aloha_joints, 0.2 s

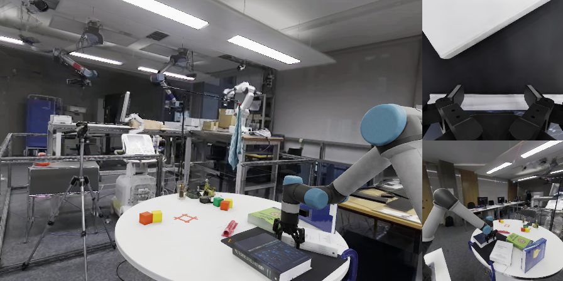R joints -197 -58 105 -137 -90 76, 604 -49 34, 0 0 -100, -100 6 0, 84. Camera 74 917 530, 74 -67 -6, -66 -75 7
[-3.442, -1.009, 1.834, -2.392, -1.575, 1.333, 0.99]

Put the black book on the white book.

[-3.444, -1.008, 1.831, -2.391, -1.573, 1.332, 0.99]
